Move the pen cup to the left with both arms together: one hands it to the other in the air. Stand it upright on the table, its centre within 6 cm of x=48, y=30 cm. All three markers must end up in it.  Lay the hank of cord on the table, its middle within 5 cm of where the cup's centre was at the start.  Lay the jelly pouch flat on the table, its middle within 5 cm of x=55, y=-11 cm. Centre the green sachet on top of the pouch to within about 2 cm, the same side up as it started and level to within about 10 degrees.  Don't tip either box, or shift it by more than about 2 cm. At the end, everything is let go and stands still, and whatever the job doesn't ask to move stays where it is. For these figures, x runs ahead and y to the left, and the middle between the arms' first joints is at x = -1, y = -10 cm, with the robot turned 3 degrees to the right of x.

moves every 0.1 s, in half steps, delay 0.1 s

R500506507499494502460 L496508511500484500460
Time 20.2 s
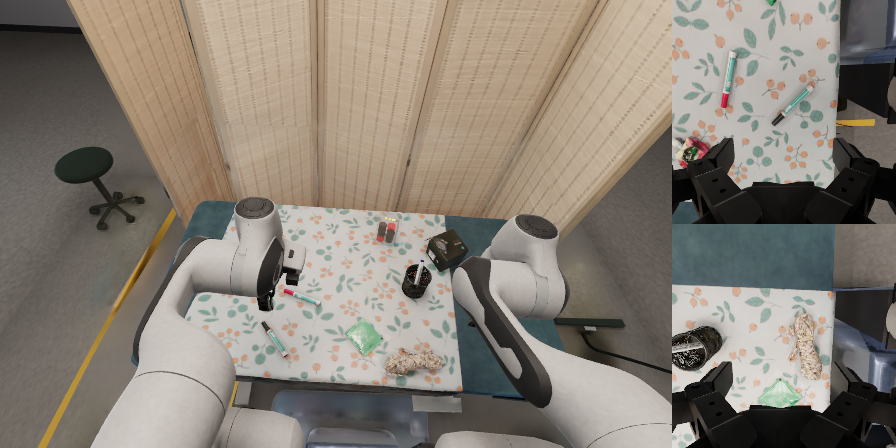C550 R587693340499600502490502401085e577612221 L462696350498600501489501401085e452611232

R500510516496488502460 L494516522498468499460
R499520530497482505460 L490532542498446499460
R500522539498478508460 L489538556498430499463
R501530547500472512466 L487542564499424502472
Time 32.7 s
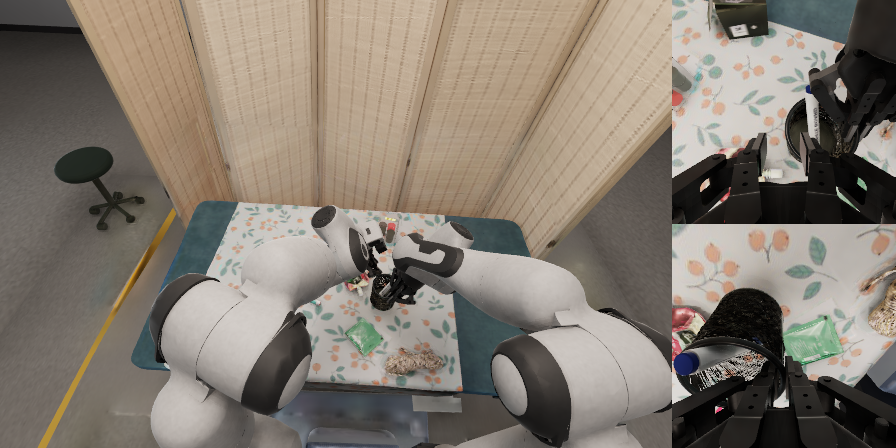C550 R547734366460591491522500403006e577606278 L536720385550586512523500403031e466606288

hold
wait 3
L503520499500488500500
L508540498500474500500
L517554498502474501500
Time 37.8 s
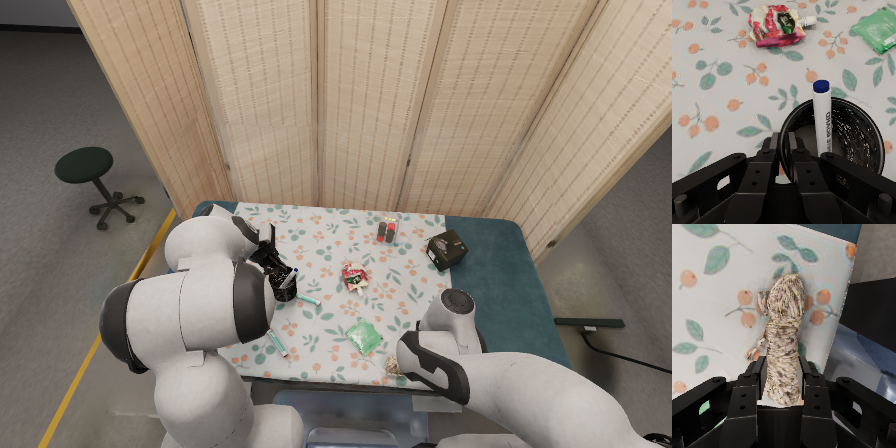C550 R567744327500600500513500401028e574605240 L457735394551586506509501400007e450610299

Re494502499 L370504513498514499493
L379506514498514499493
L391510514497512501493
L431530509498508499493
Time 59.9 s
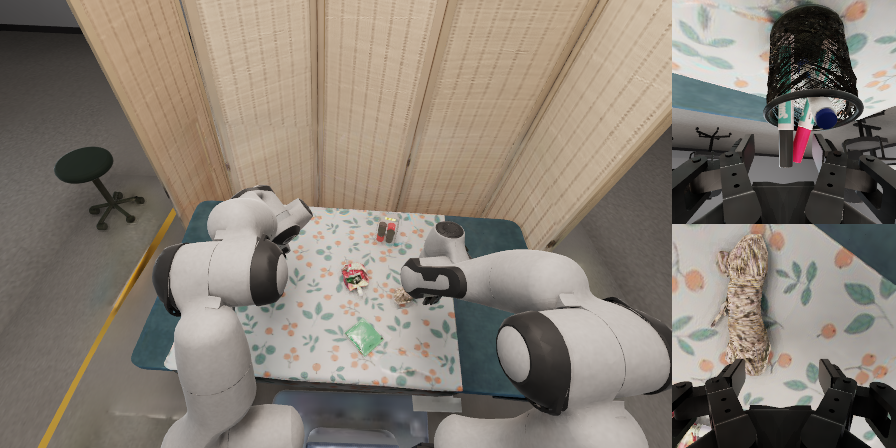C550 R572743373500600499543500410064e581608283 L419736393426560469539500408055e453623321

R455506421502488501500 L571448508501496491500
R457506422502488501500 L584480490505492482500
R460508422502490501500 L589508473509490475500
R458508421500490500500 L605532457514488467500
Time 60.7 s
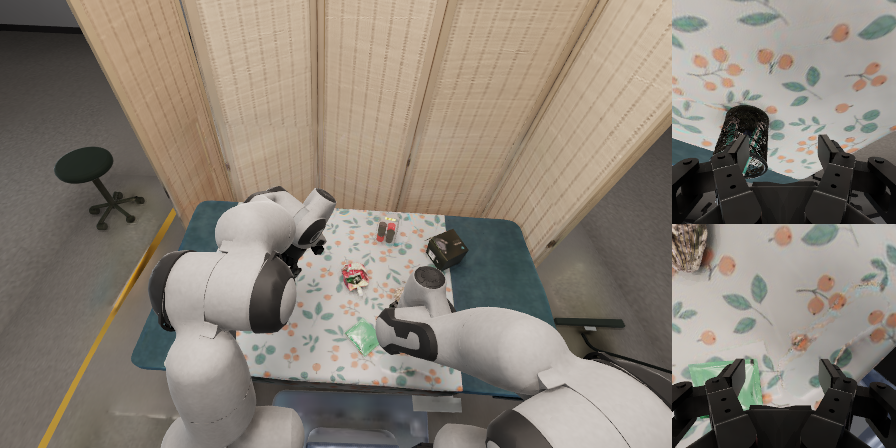C550 R555746341500600499558499418064e568604259 L459736386456586474550500414060e459614308

R463506432502490501500 L621534454524486463500
R462514441503492499500 L621532454524486466500
R461520448502492501500 L622530452524486466500
R463534472 L617540449522486469500
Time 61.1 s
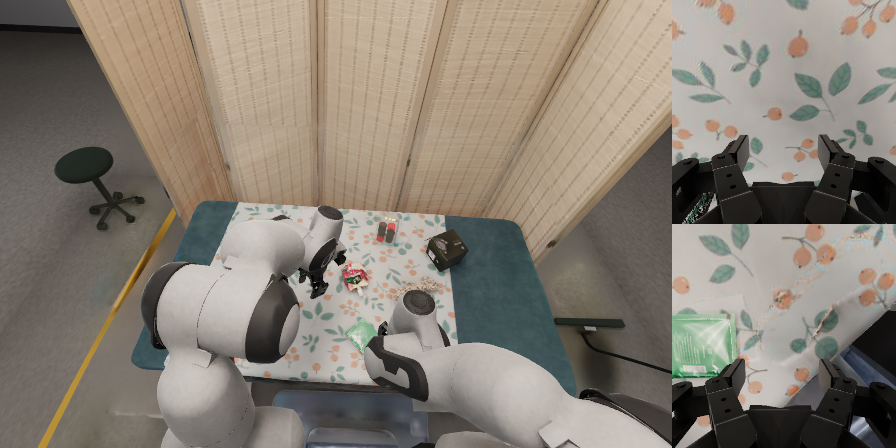C550 R546748327500600500563500423064e567605250 L485743377482598487559500419060e461609298

R466544492500496500500 L609548450521488471500
R474542513 L579556455514492483500
R483532518 L551558463508496491500
R492516514 L522540482
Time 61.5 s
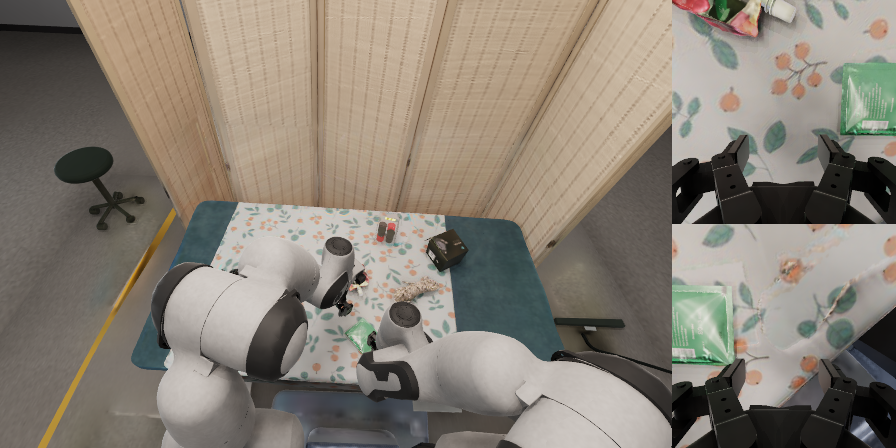C550 R540756325500600499565499424064e566604260 L505753367499600499565500424060e464609296

R493512505 L511524493
R496506502 L501506498
R498502503
hold
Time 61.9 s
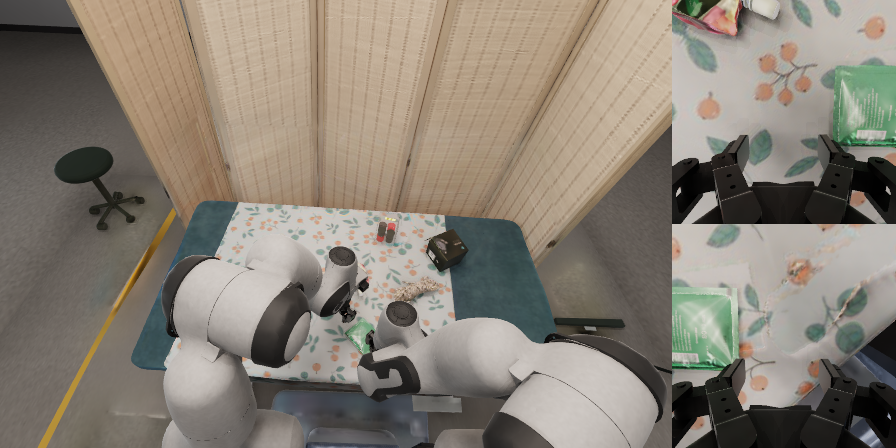C550 R540758326500600500565499424064e567605266 L507758365500600500565500424060e465611301

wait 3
R508514509498504499500 L514514508502502501500
R514524515497506498500 L525524512502504504500
R514522515 L525524512
R507518511 L516518512502502501500
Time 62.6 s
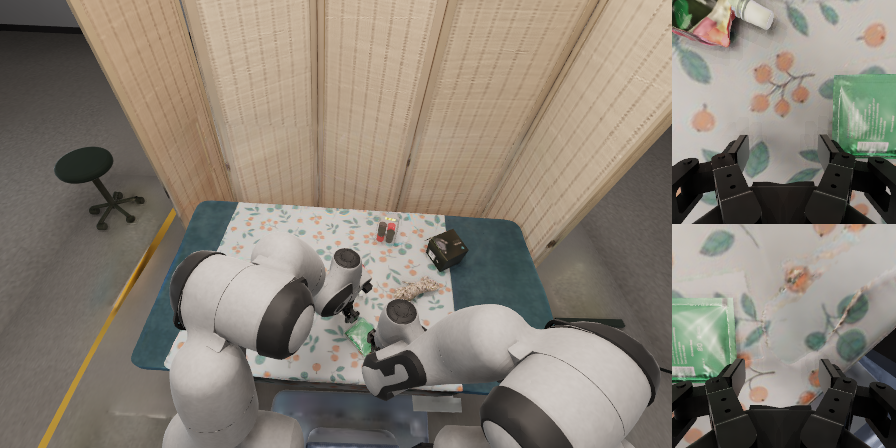C550 R542761328501600498563498423064e569605271 L510761366499600501563501423060e466612304

R506514506501502498500 L507514511
R509520505 L510518506500502500500
R509518508500504500500 L513518505
R505510507 L508508507500502500500
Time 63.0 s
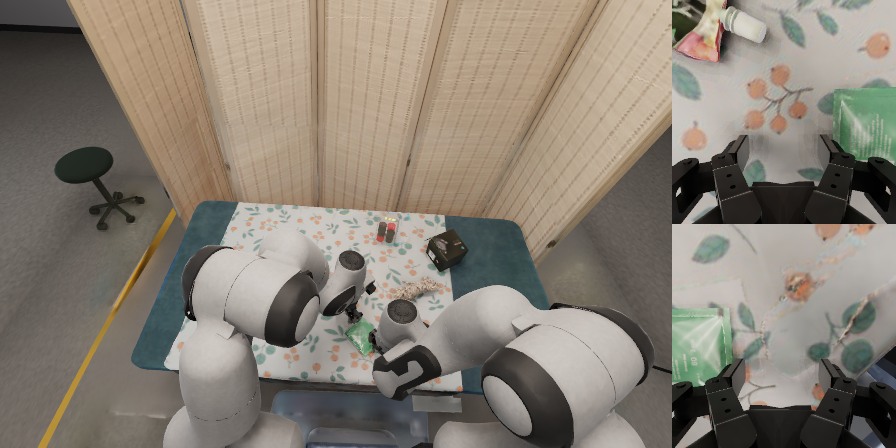C550 R543764329501600498562498422064e572607280 L513765367499600501562501422060e468615309

R501508503 L502508504
R500512500 L502512501
R502514501 L502514501
R501512503 L501510503
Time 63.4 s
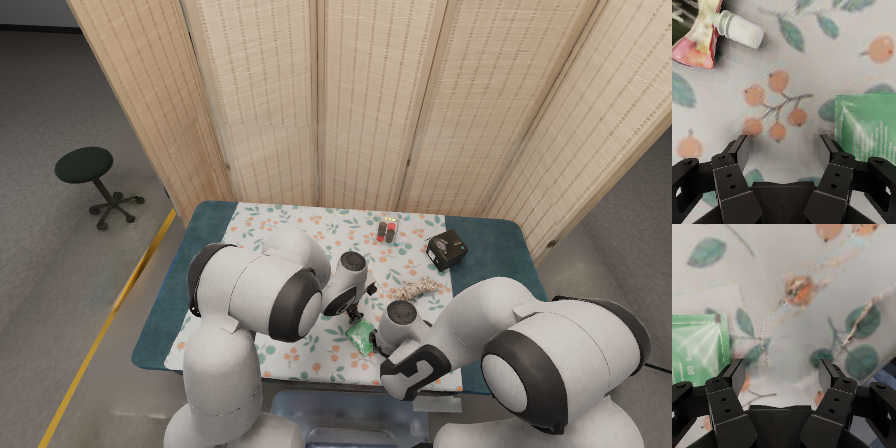C550 R543767330502600498562498421064e574608284 L513767368499600501562502421060e469616311

R501508503 L499508502
R500506500 L499504502
hold
hold
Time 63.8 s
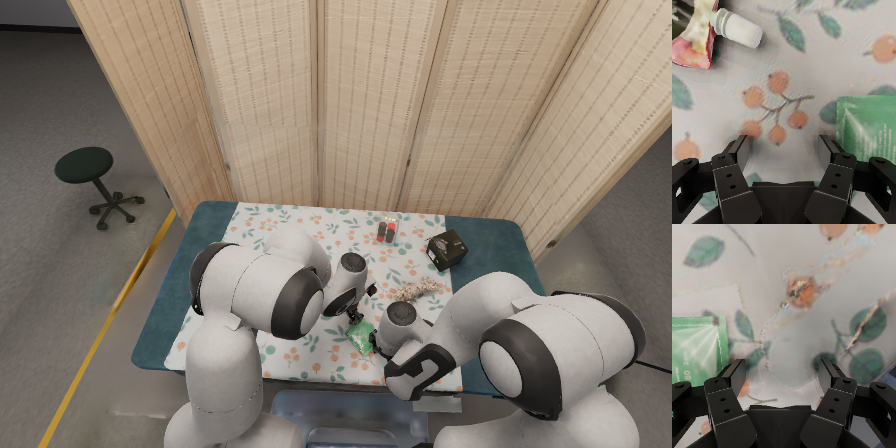C550 R543768330501600499562498421064e575609287 L513768368499600501562502421060e469617312

hold
hold
hold
hold
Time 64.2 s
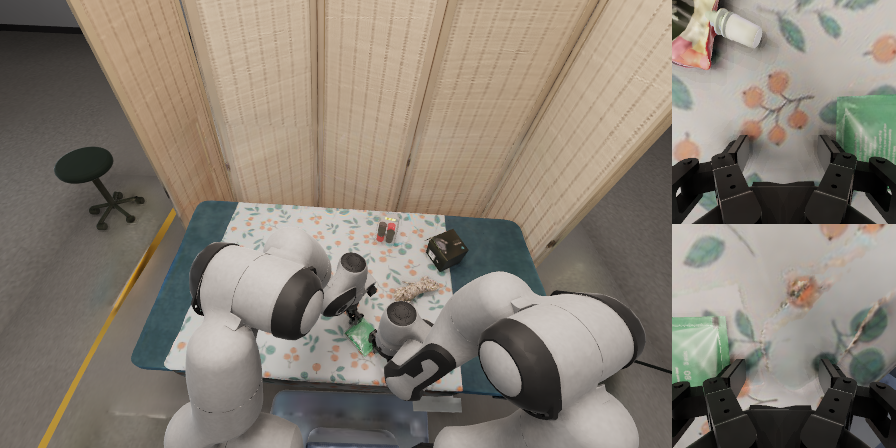C550 R543768330501600499562498421064e575609287 L513768368499600501562502421060e469617312

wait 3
R500500500 L500502500
R499498502 L503498499
R496498507 L505498496
R494498510 L507500492
R490498513 L509500489
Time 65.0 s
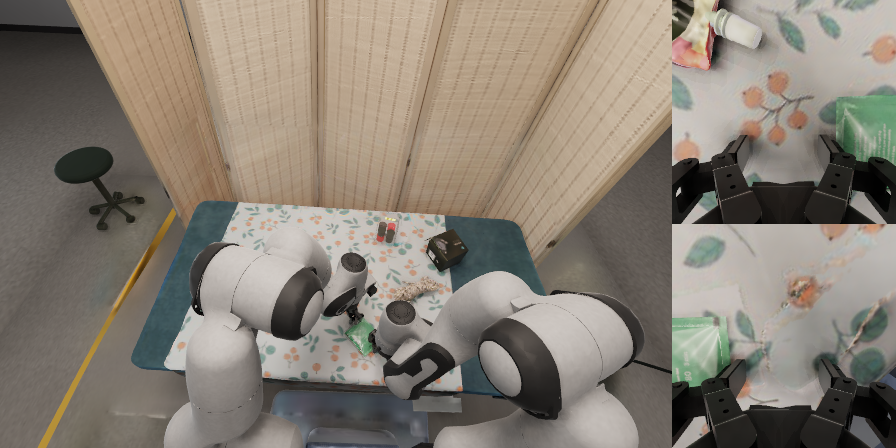C550 R543768331502600498562497421064e575609288 L514768368499600501562502421060e469617311

R491498511 L510500487
R490498510 L507500488
R490498510 L506498490
R490498510 L506500490
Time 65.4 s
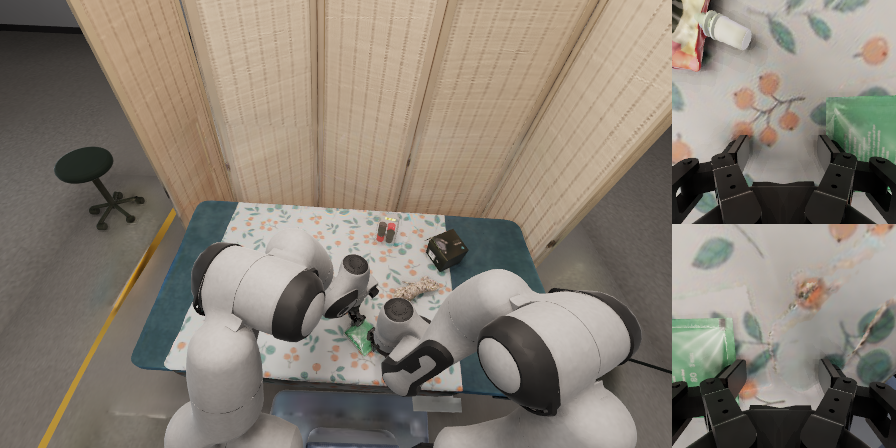C550 R542768332502600497562497421064e575610288 L515768367499600501562502421060e470617311

R491496508 L506500490
R492496509 L503500490
R492496509 L503500490
R492496509 L503500490
R492496509 L503500490
R492496509 L503500490
R492496509 L505500491
R492492509 L505496491
R492490509 L505494491
R492476509 L503480490
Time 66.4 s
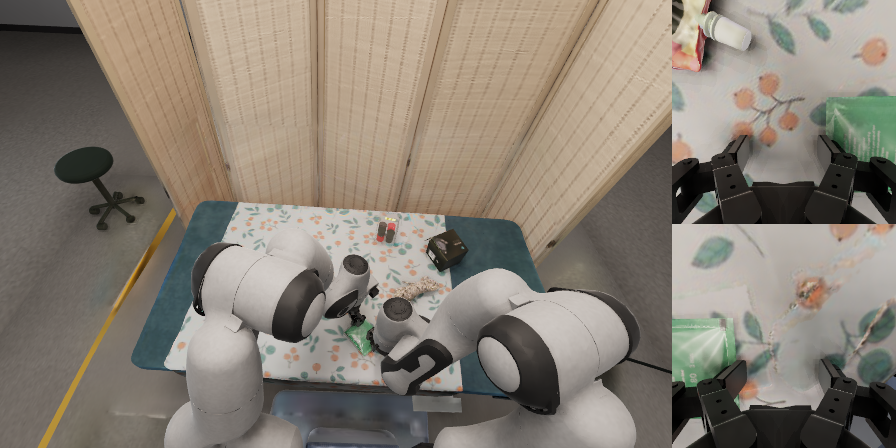C550 R542768332502600497561496421064e575609288 L515768367499600502562502421060e470616310

R492462509 L504470489
R495446518 L502452497
R493438524 L502446501
R489450547 L499458525
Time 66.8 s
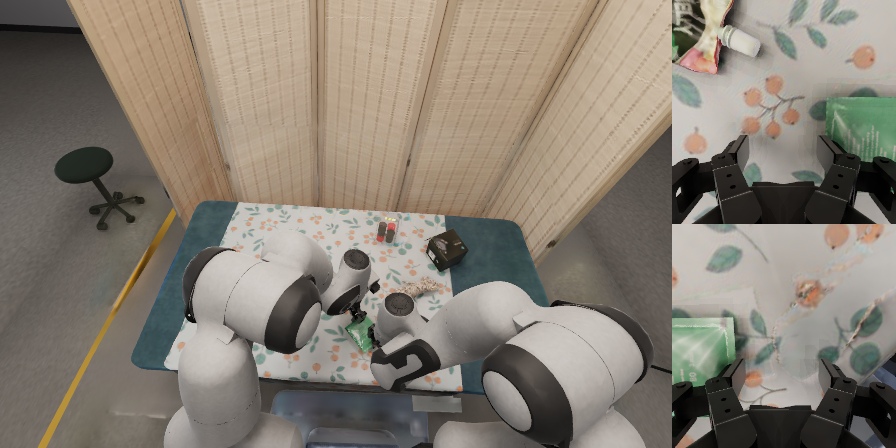C550 R542761333502600497561496421064e573607280 L515760368499600503562503422060e469614306

R488464565 L498474543
R488486581 L498494559
R489496584 L501502563
R487498592 L500504572
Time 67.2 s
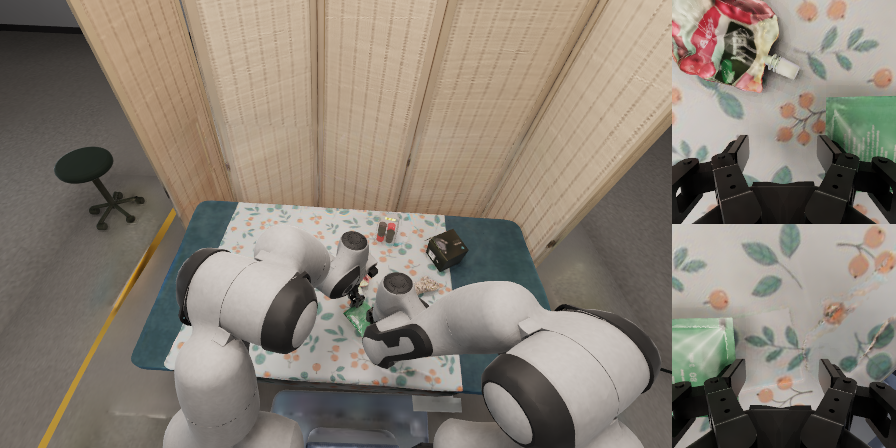C550 R541756344502600497562496421064e573607279 L514755379499600502562503422060e467614307

R483496603 L497504581
R483494610 L497504590
R481496609 L495506589
R483496606 L497504586
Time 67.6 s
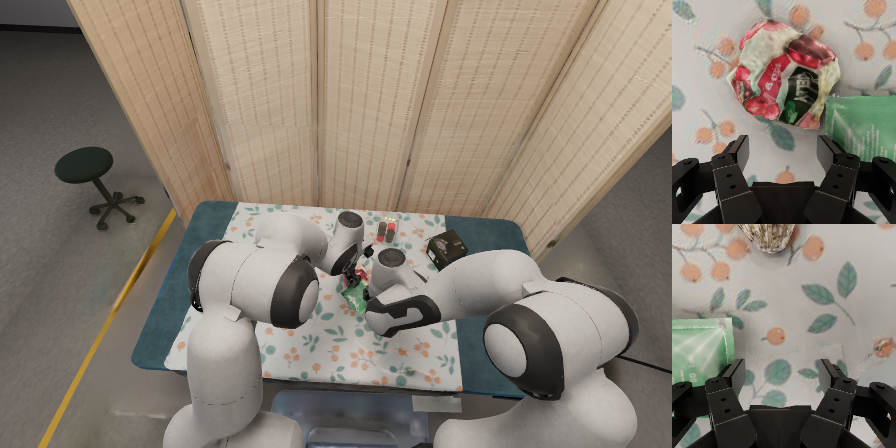C550 R539757363502600497562496421064e579612294 L512756398499600503562503422060e467620317

R483496603 L498502584
R483496590 L499502571
R484494576 L501502558
R487494555 L504502537
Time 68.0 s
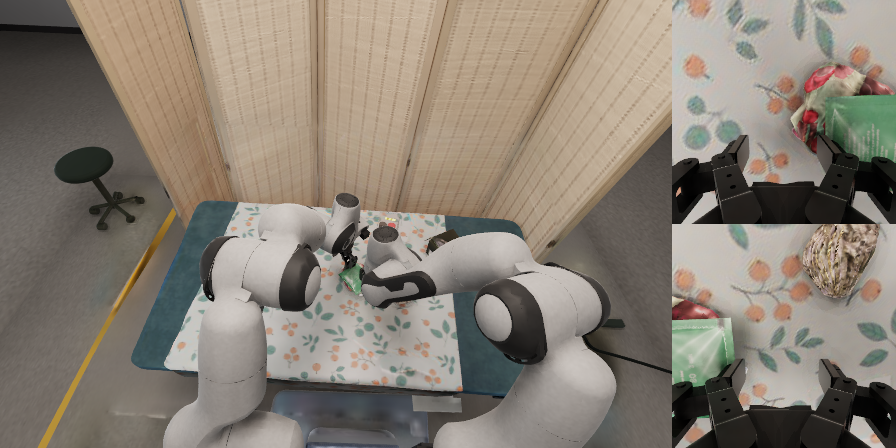C550 R538757381502600497561496421064e582619306 L510756416498600503562503422060e468628326

R490494542 L505500524
R491494525 L506500506
R490492513 L507500495
R491492508 L509500489
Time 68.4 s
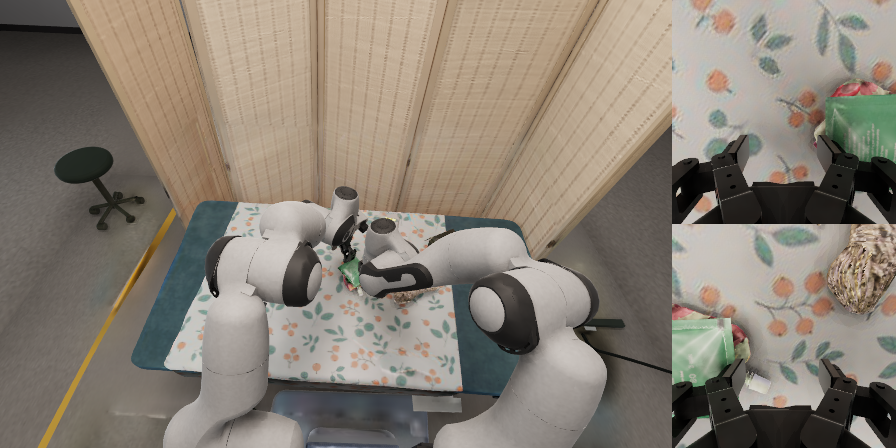C550 R537757387502600497561496421064e582622309 L509756422498600502562503422060e468632329

R491492508 L508500491
R492490509 L508500491
R492490509 L508500491
R492490509 L508500491
R492490509 L508500491
R492498509 L508506491
R492504509 L508512491
R491506508 L508514491
R490502510 L507510492
R492494509 L505502496
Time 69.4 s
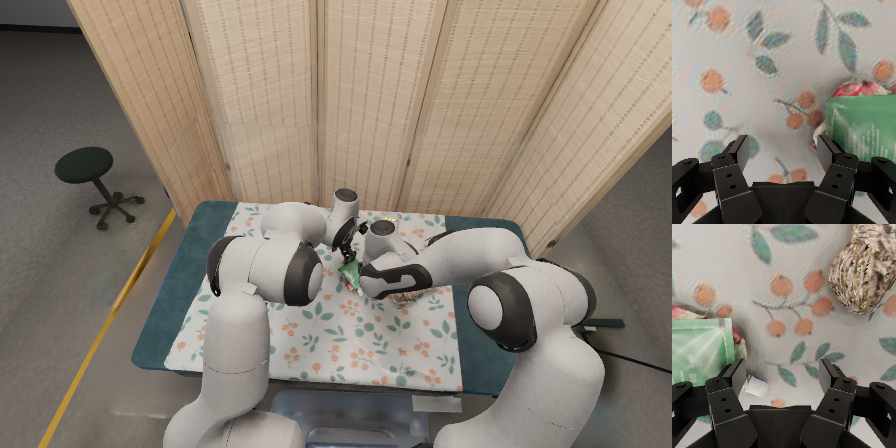C550 R537759387502600496561496421064e582623310 L509758421498600502562503421060e468633330

R494492506 L504500498
R496492502 L500500500
R501492498 L499500502
R502490497 L498496503
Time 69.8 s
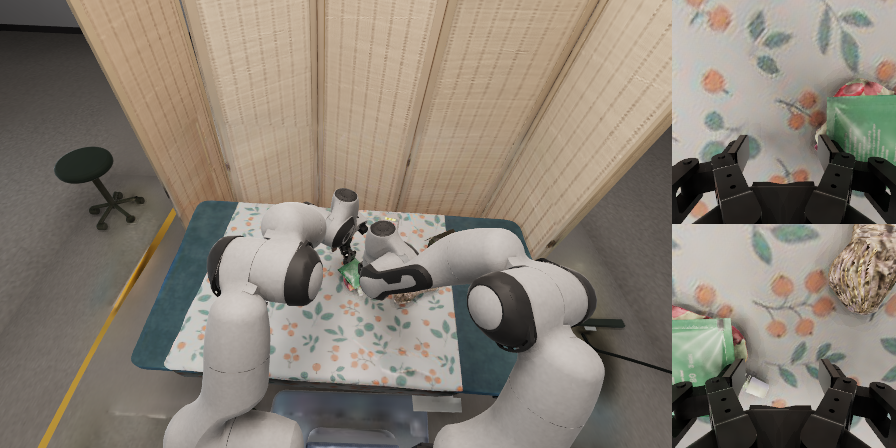C550 R537759387502600497561496421064e582623310 L509759422498600502562502421060e468633330

R502488497 L498492503
R498476496 L498480503
R497466498 L499472502
R501444494 L498446503
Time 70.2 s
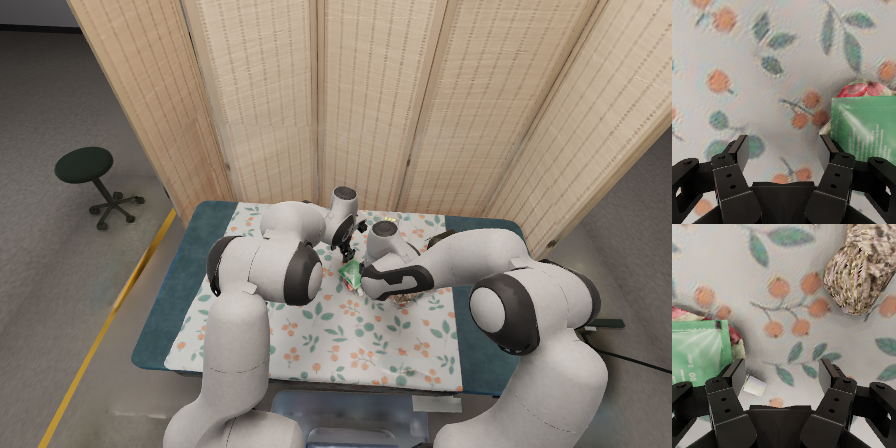C550 R538757386502600498561497421064e582621308 L508757423498600502562502421060e468632329

R503428490 L494430506
R507408483 L490410510
R510400478 L486404513
R509424480 L490428510
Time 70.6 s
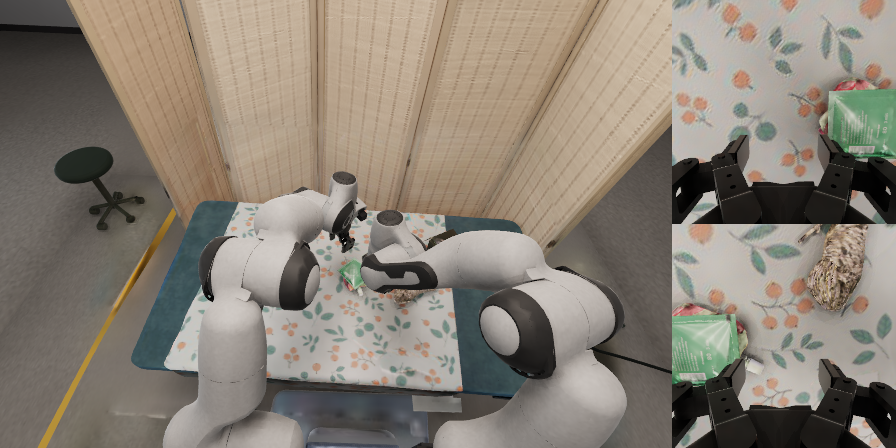C550 R540742384502600498561497421064e581615298 L507742425498600502562503422060e467628325

R506450485 L496456507
R500484493 L502488501
R498494499
R496496500
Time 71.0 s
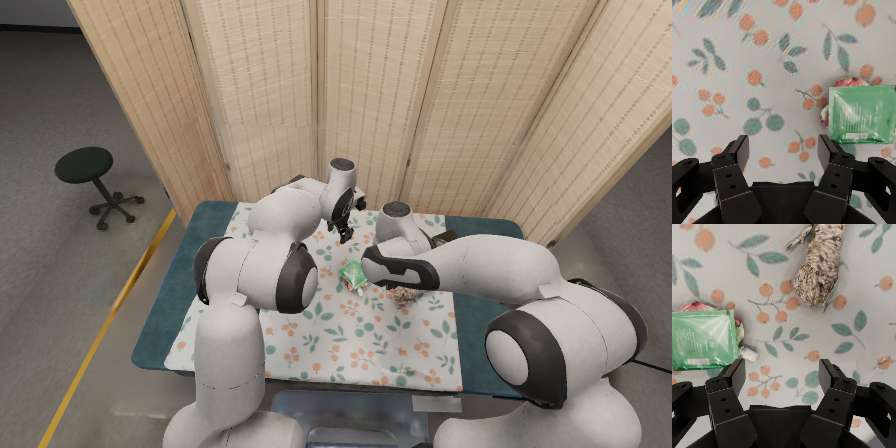C550 R541734382502600498561497421064e579610290 L505734427498600502562502422060e466625323

R494496499
R496496500
R496496500
hold
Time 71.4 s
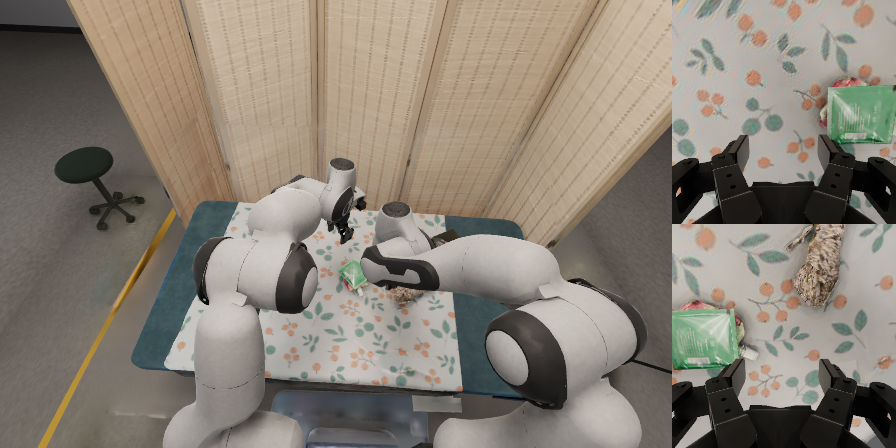C550 R541734382502600498562497421064e579610290 L506734427499600501562502421060e466625323

hold
hold
hold
hold
